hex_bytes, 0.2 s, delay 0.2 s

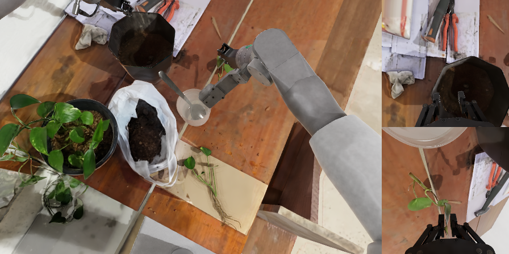R 95 648 399, -23 82 53, -73 -50 46, 10. L -170 548 474, 16 90 41, 94 0 -35, 32. Camera 769, 0 95 30, 100 0 0

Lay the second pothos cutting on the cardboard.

87779E7A07EC8277BCE7E8008008008008008008DE
